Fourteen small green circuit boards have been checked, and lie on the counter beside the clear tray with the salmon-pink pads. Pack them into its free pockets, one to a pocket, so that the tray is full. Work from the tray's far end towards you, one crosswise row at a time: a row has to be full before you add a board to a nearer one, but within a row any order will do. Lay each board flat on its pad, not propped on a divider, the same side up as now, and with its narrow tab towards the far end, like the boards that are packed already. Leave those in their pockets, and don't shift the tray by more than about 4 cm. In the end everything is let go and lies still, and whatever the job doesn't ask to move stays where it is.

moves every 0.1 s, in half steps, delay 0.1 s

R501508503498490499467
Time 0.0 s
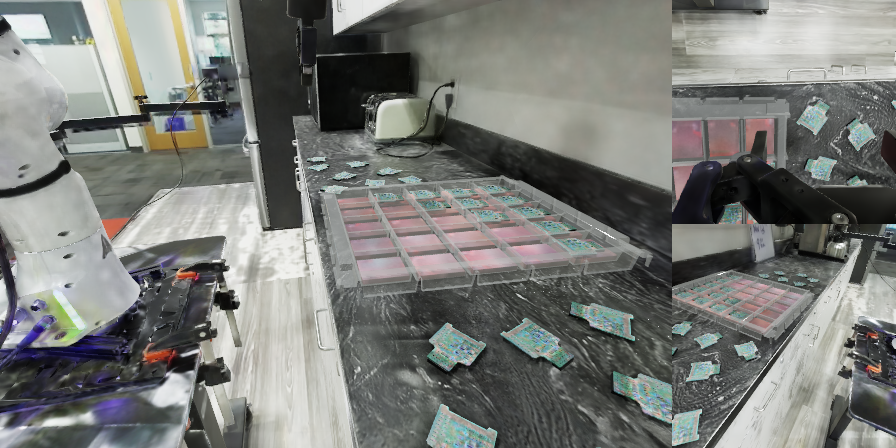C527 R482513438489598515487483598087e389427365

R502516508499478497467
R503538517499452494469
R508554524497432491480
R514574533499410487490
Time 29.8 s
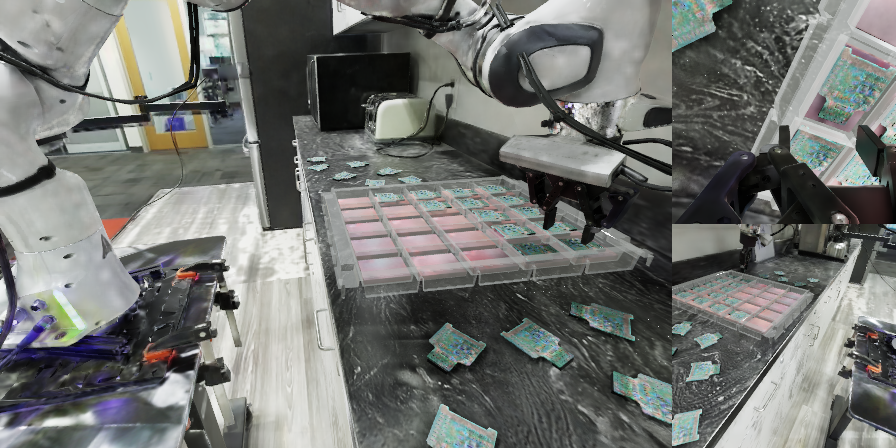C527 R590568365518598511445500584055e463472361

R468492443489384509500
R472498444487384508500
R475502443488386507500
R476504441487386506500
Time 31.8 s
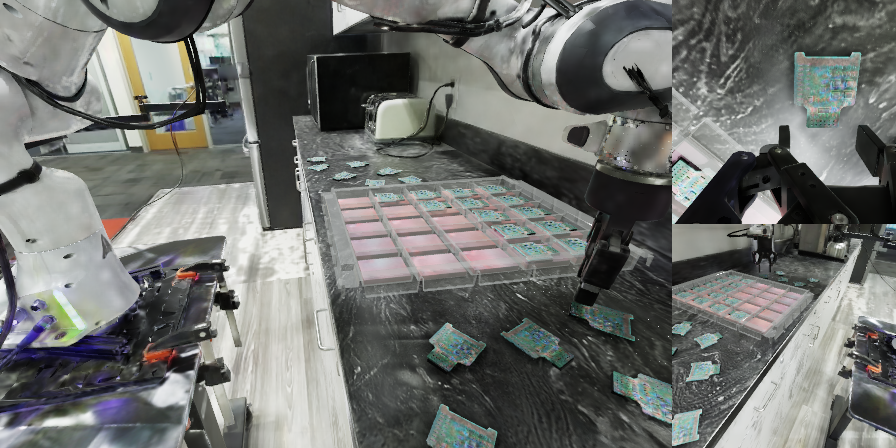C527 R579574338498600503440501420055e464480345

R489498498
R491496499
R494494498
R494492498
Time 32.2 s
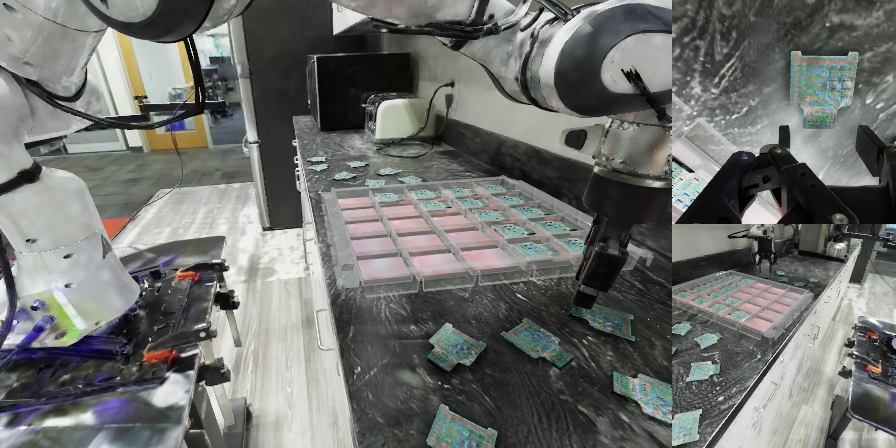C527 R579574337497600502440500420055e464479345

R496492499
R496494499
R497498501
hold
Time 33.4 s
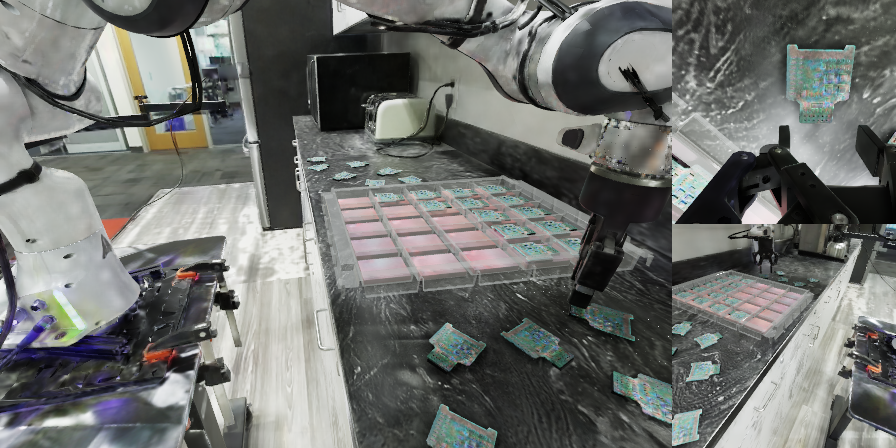C527 R577575338496600502440499420055e464479345

R514544497
R515530495
R515520495
R515514495499502494500
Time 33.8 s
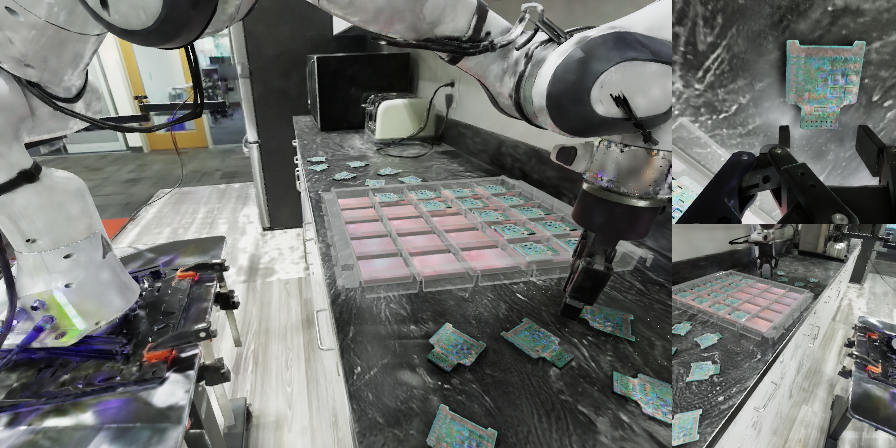C527 R576580338495600503441499420055e464481344

R515514495
R514514497
R514514497
R514514497e502512489
R515512495e502512489
R513512499
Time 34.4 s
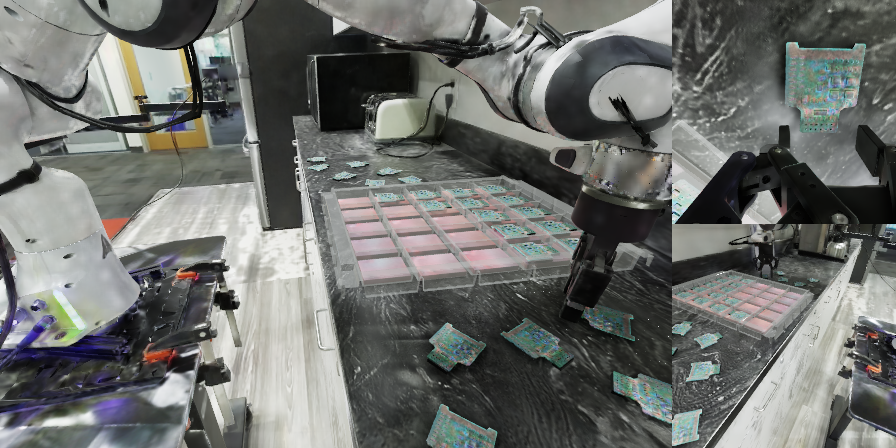C527 R577581338495600502441499419055e464481344

R510510499502504497460
R508506503501502498460
R505500503501502498460
R503492502500500500460
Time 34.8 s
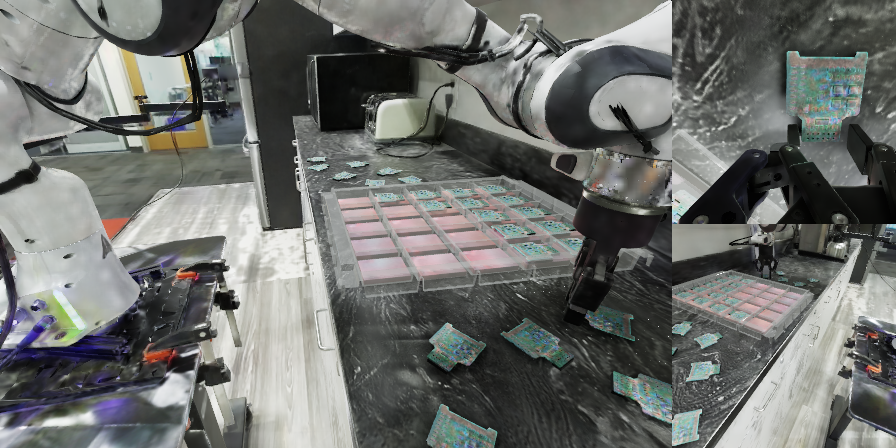C527 R578582337497600502440500420032e464482343

R501494506500500500467
R499494504502500501471
R501464503500500500471
R499436502500500500471
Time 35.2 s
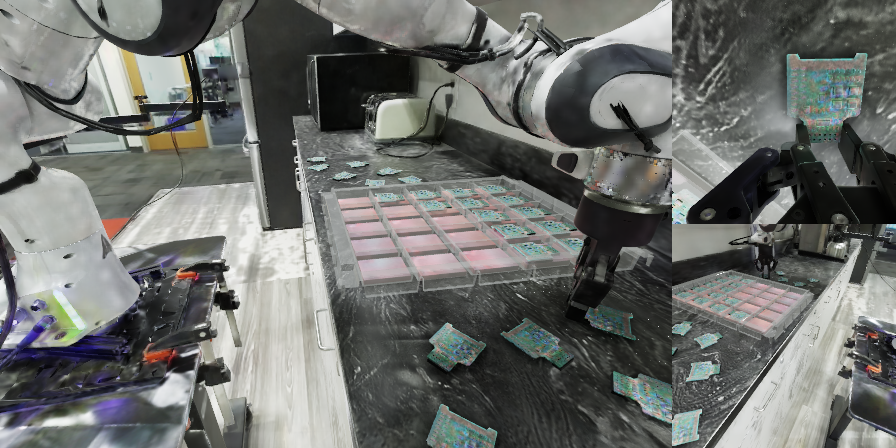C527 R578581337498600503440501420029e464481343

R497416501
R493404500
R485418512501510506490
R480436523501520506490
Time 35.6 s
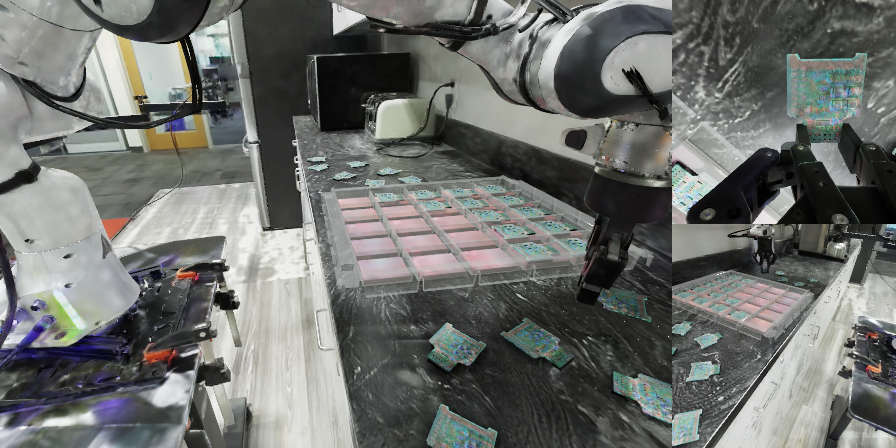C527 R580571337500600502439501420029e463478344

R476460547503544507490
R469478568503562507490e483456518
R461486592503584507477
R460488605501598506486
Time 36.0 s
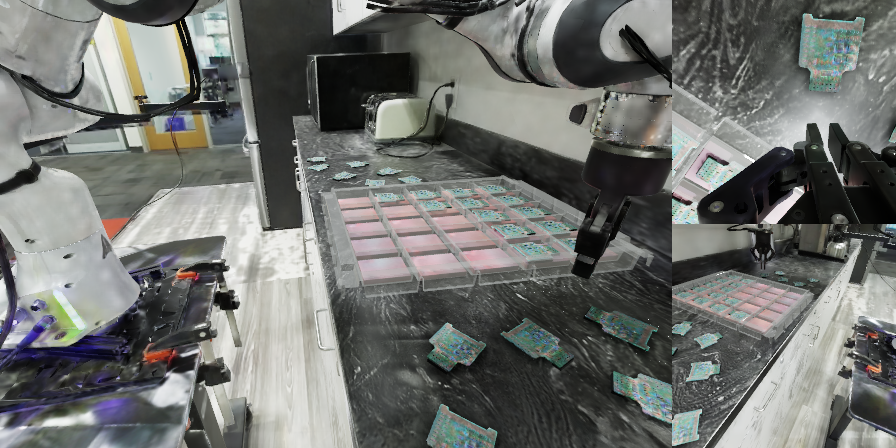C527 R579568345499600504420502440006e462475346

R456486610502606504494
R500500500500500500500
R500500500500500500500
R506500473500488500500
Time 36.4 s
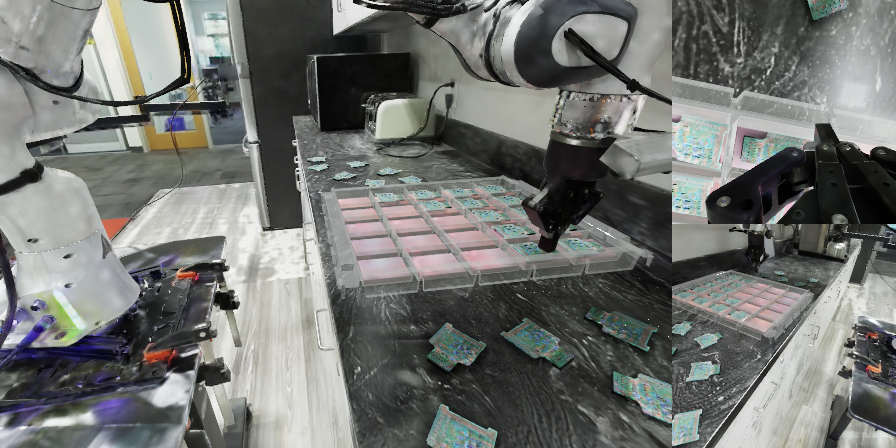C527 R577569357500600505405501468000e461471349

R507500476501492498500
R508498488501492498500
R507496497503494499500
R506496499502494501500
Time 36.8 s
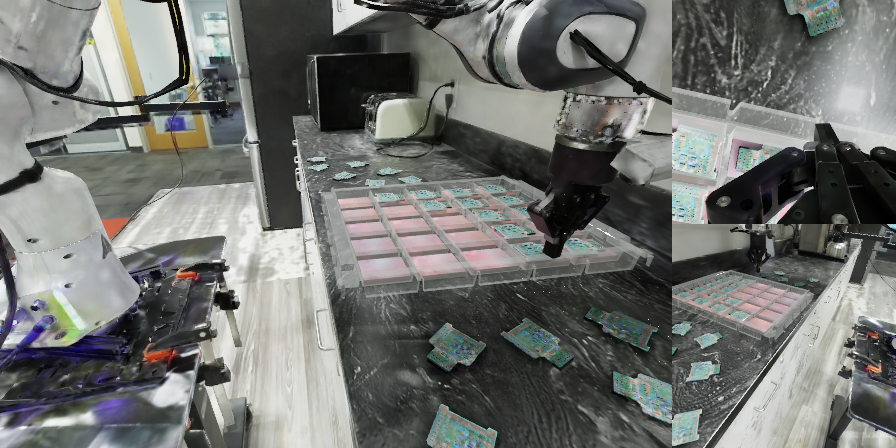C527 R577569354500600504406501466000e461471349

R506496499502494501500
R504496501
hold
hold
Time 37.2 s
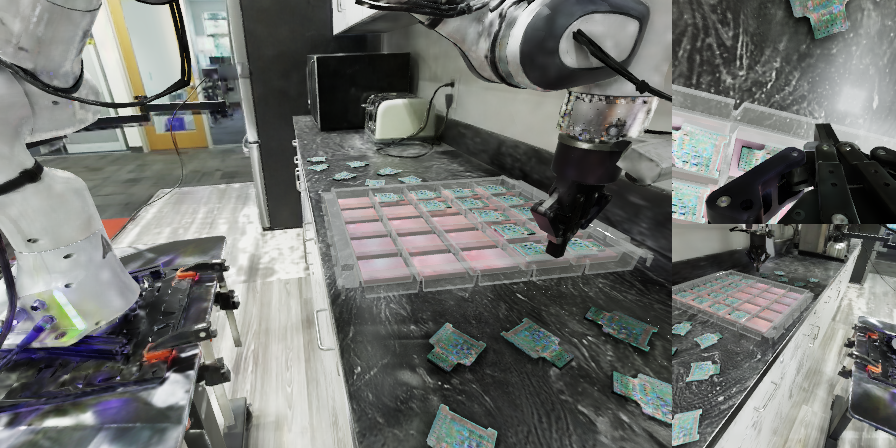C527 R578569354501600505407502464000e461472349

hold
hold
hold
hold
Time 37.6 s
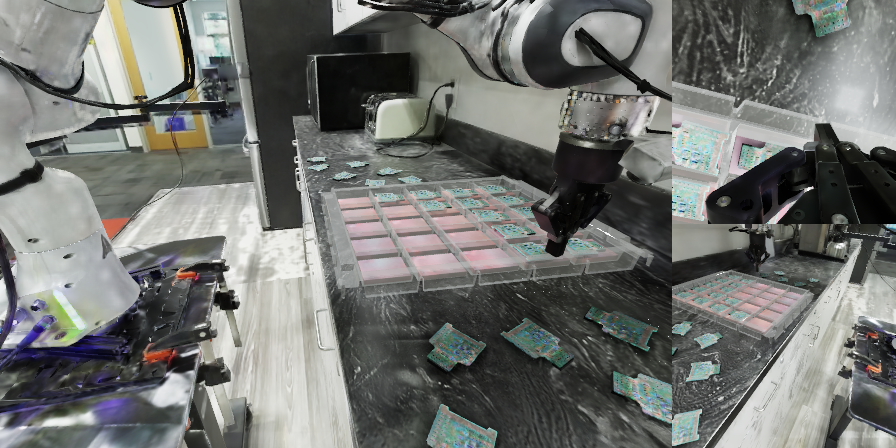C527 R578568354499600505407501464000e462472349

hold
hold
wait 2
R504498483498492499540
R508494467497484498540
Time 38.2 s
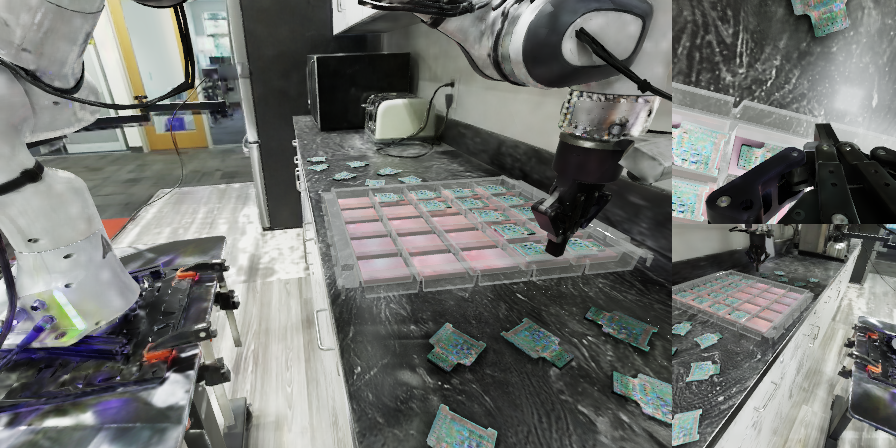C527 R578568354499600505407501463001e462473349

R518504426491466496540
R525518389487452494540
R526534388487454494534
R525544404489462495525
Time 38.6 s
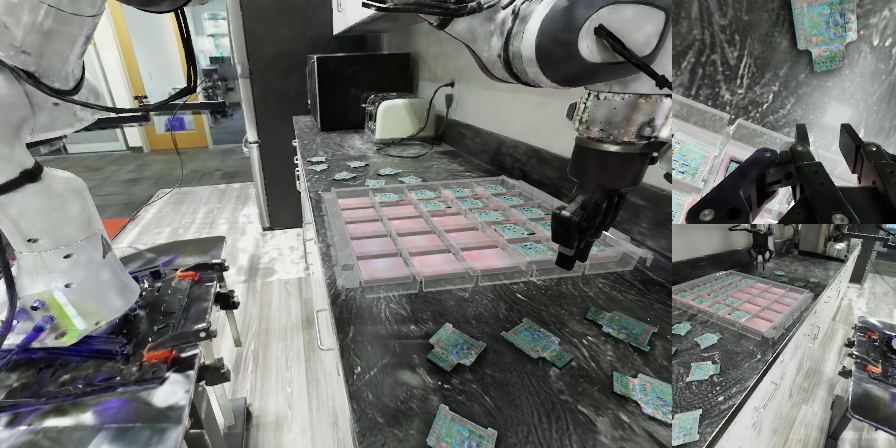C527 R580569342501600501416501446040e462475347

R521536442493476496515
R519522474495486497506
R517508492496492495500
R517498497496494495500
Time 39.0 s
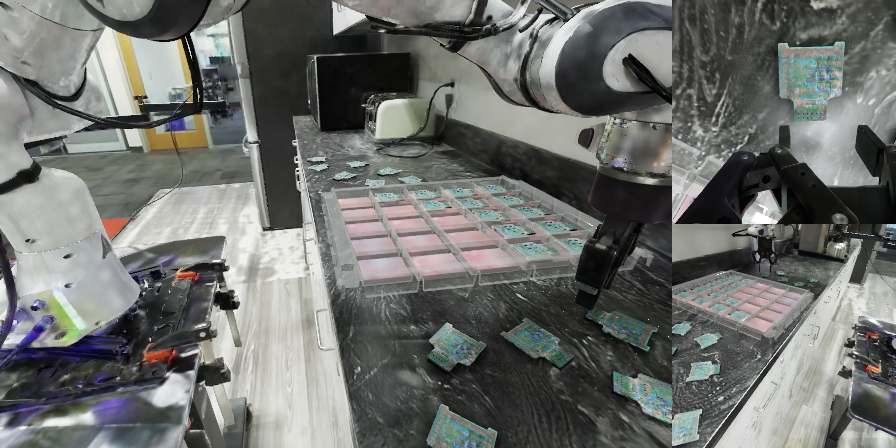C527 R581574335500600499421500439055e464479344

R514496497496496495500
R511498498495498497500
R508500498
R506502499
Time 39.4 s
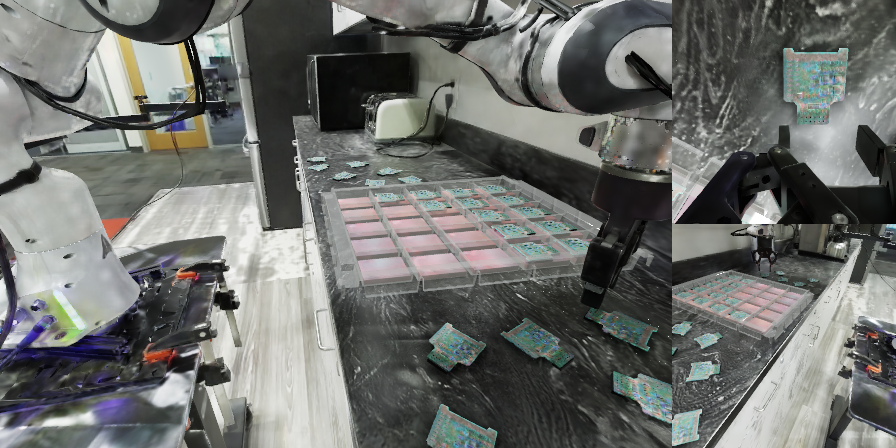C527 R582573335501600498422500437055e464480344

R504504501
hold
hold
hold
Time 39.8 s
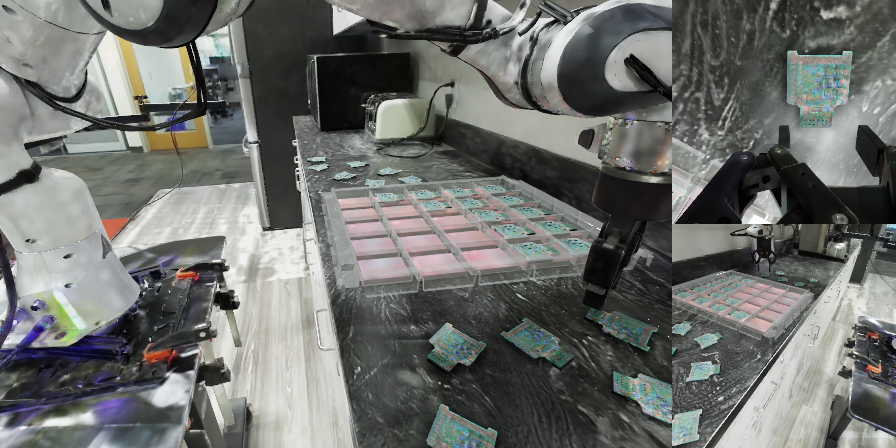C527 R583574335502600497423500436055e464480344

hold
hold
hold
hold
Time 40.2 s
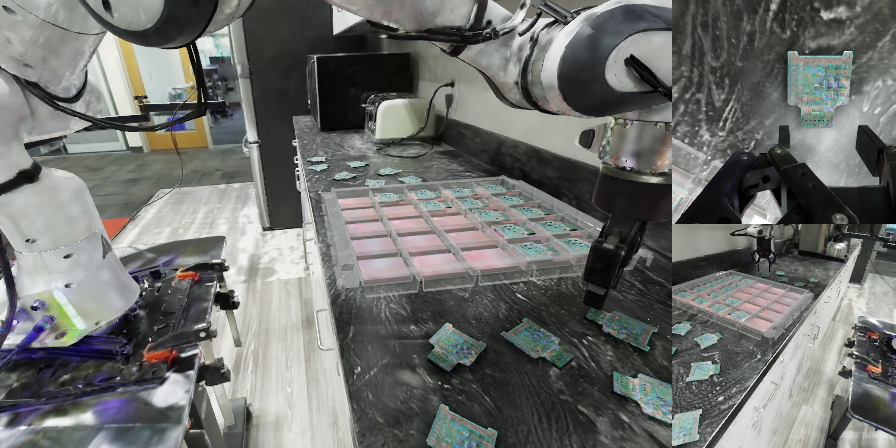C527 R583574335502600497422500437055e464481344

R502520497
R505540496
R505548496
R505548496
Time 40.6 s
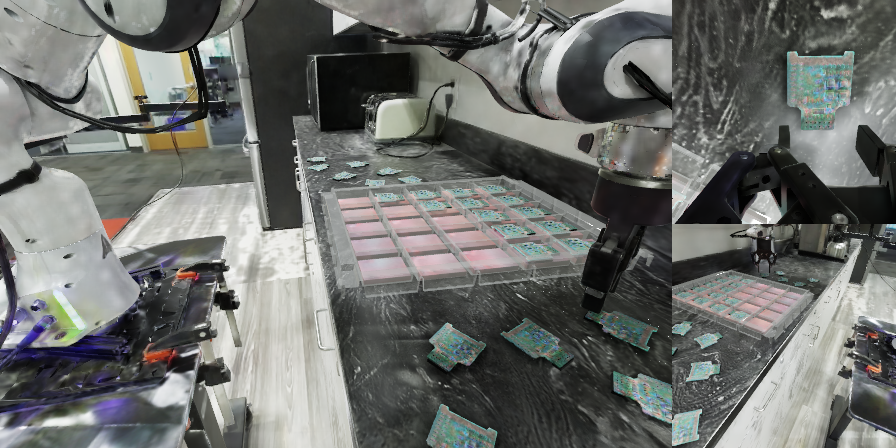C527 R583576335502600497422500437055e465482344

R504532498
R502516497
R501504496
R498500496
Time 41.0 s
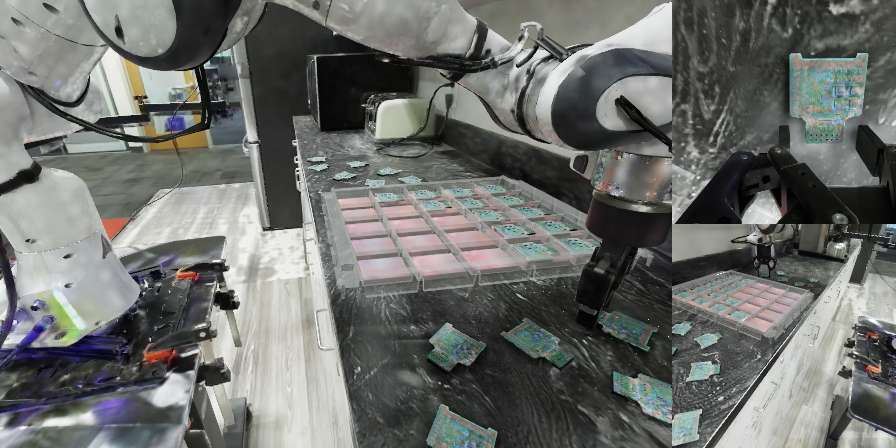C527 R583582335502600498422500437055e466485344

R498500496
R498500496
R495500497
R495502497
R495502497
R495502497
R495502497500498500460
R495500497500498500460
R496498499500498500460
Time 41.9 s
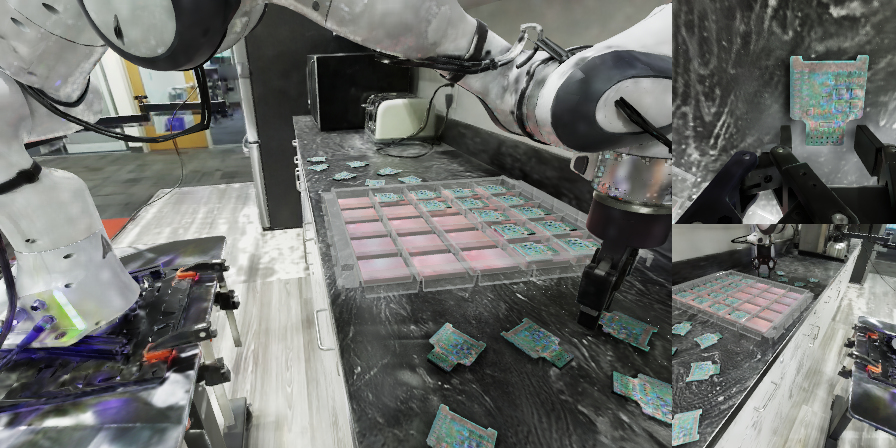C527 R583582335503600498422501438043e466485344

R494498501500498500460
R493502503500498500467
R493502503499498502471
R493502503499498502471
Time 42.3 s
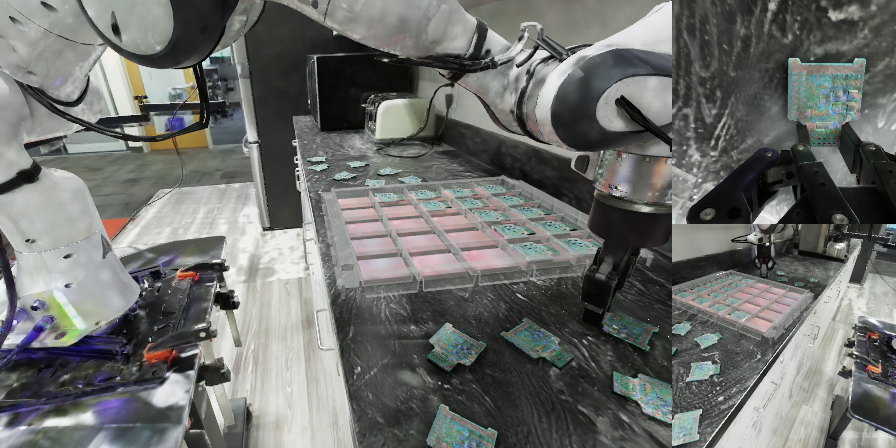C527 R584582334503600497422501437029e466484344

R494502501501498503471
R494502501
R494502501
R494502501
R494502501
R494502501
R494502501
R494502501
R494502501
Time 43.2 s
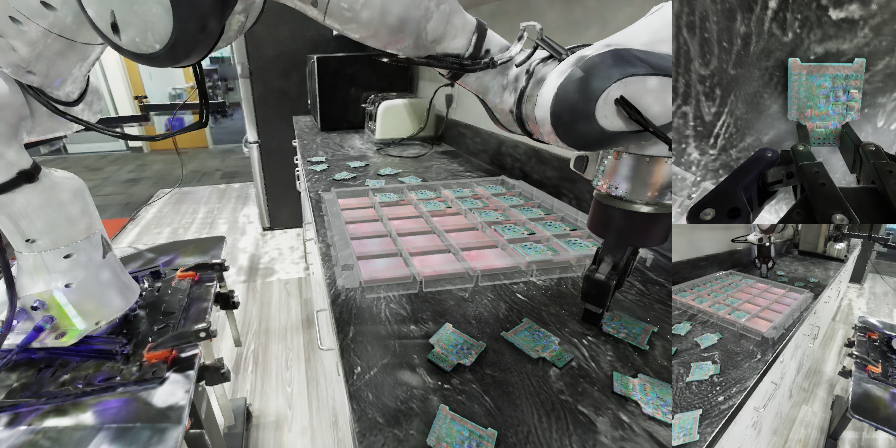C527 R583582334503600497422501437029e465484344

R496502502
R496502502
R496502502
R496502502
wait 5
R497472501
R497442501
R502420501
R512402500
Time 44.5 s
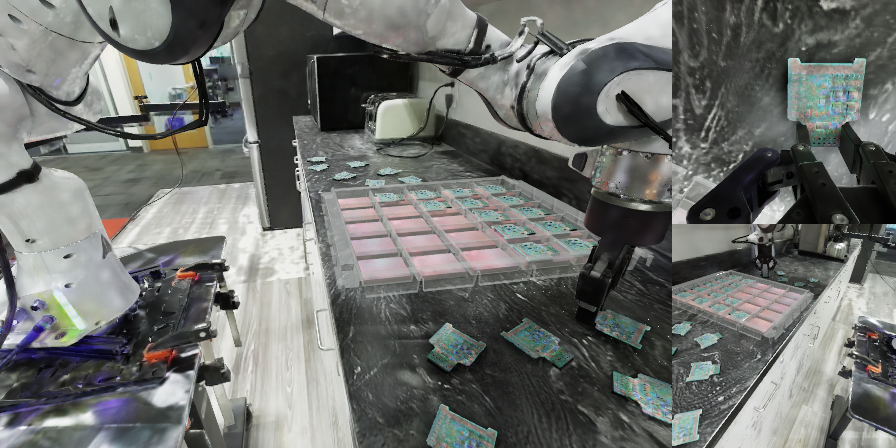C527 R580579335499600498422498437029e465482344

R514408512498510492490
R513424523499520490490
R505448551498546492490
R495466573497566493490
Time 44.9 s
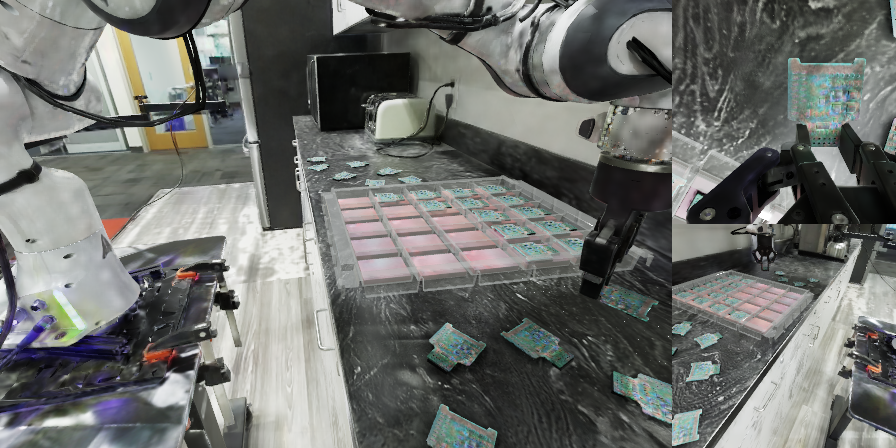C527 R580571337499600498419498441029e464478345

R488474598497590493490
R485476614496604492490
R483474620495614489490
R483472620495616489490
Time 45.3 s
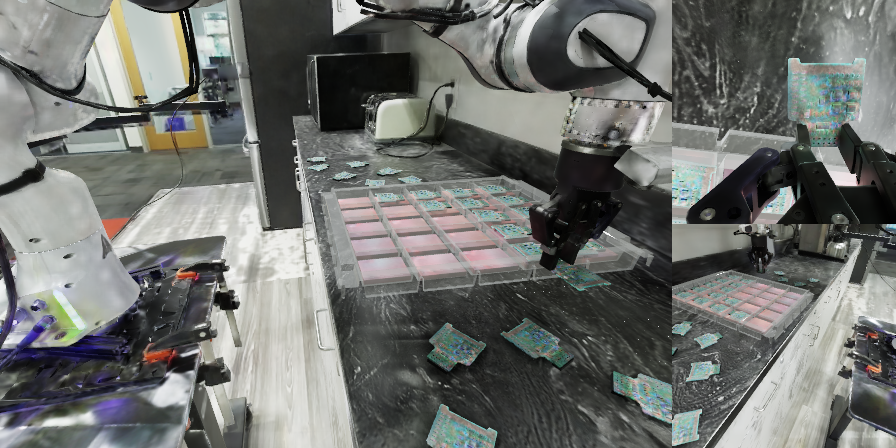C527 R576571352496600498402495480029e462473352

R483470620495618489490
R484470619496620488490
R486472620494620487490
R487474621494620487490
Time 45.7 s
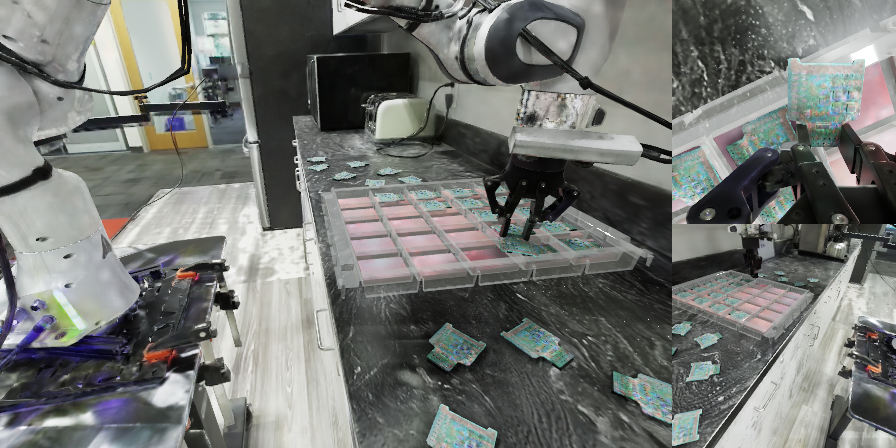C527 R570570371493600498408494538029e460468361

R488476624496618488490
R490478625496618488490
R492486617497610486490
R496494608497602486490
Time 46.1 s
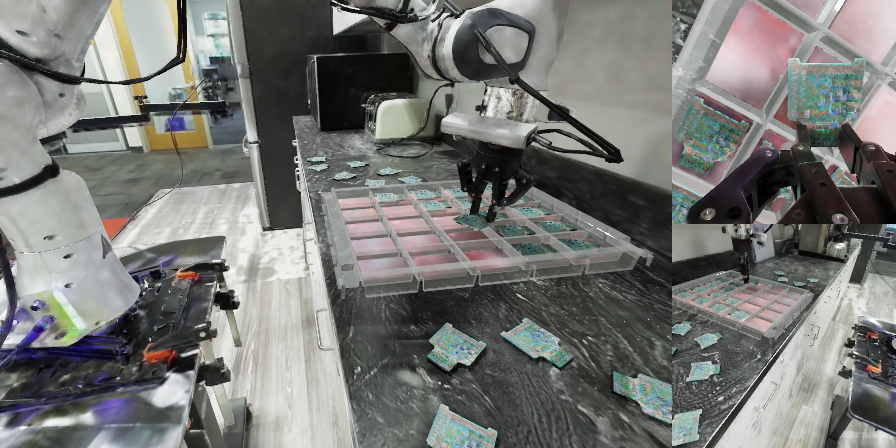C527 R564570390492600499445497584029e458464370

R503502583497580486490
R509506563499562487490
R516498537499538487490
R525490521500522488490
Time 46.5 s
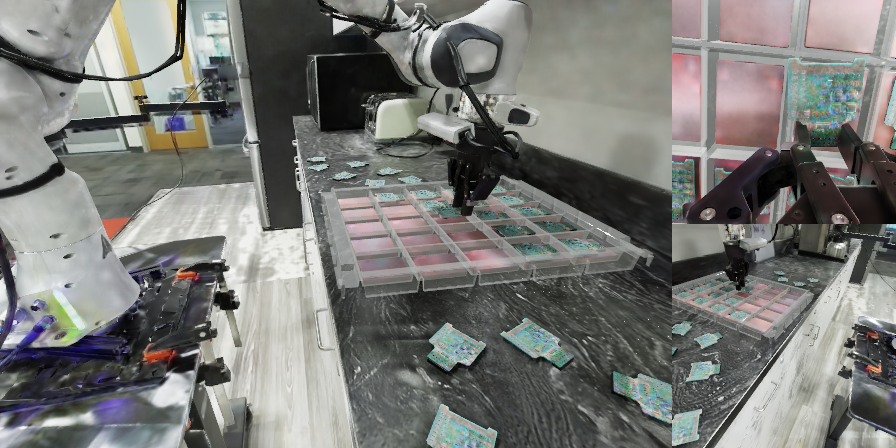C527 R560573402492600499482500598029e456464376

R529484514500512488490
R530482513502506487490
R530482517502504487490
R528482519503504488490
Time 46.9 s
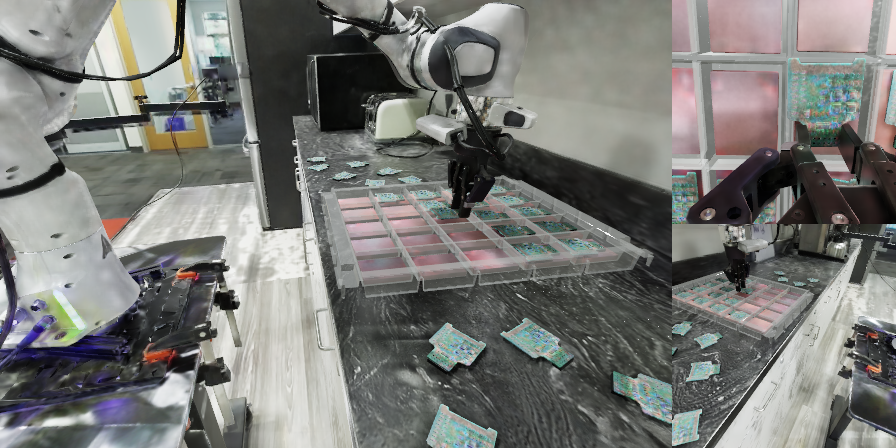C527 R560574402493600499487500599029e456464377

R521484516501502491490
R514486512
R509492508
R505496503
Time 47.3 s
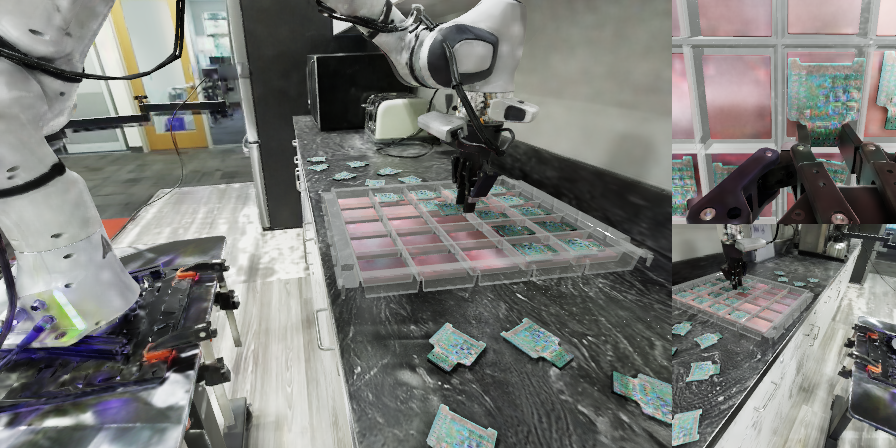C527 R563572404497600500489500599029e456463377

hold
R502502497
R503502495
R502502497
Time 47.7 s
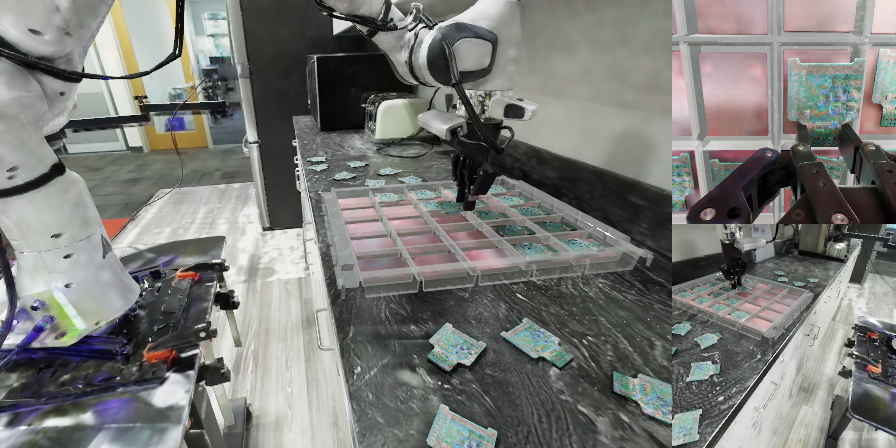C527 R563571404498600500489500599029e455463377

R504502498
hold
hold
hold
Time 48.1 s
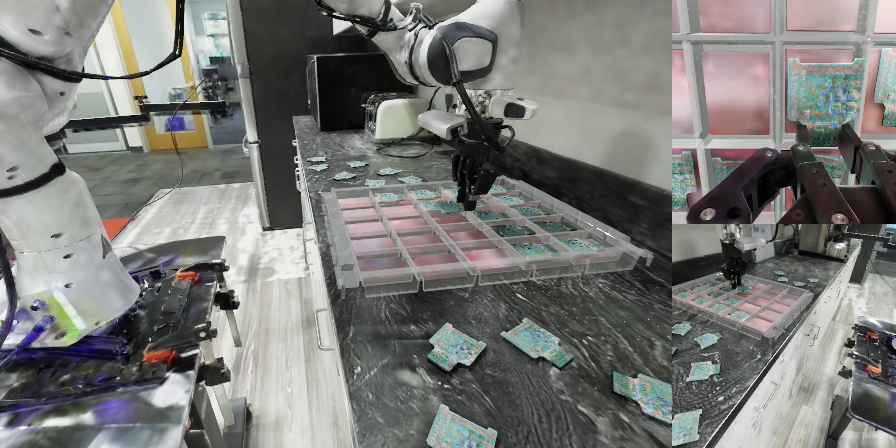C527 R563571404498600499488501599029e455463377

hold
hold
hold
hold
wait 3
